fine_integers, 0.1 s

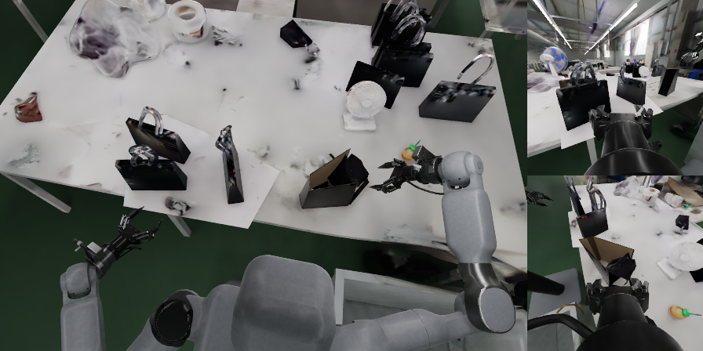R 555 -300 251, 20 53 -83, 95 -32 3, 83. L 297 450 175, 89 -36 -29, -37 -93 1, 88. Camera -3 -5 1269, 43 8 -90, 19 -98 0
55534,-30011,25068,-22093,-16044,-7068,8343,29672,45016,17511,23142,-4402,17057,8780

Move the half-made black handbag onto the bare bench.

54586,-26319,25900,-20438,-18220,-6037,8390,29673,45017,17511,23142,-4402,17057,8780
